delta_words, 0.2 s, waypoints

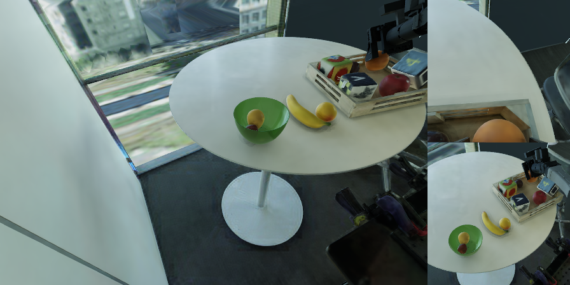R 583 395 773, 4 60 80, 99 -15 6, 74. Camera 457, -7 72 69, 100 9 0

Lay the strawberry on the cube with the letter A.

R up 2 tipaway 1 open 1
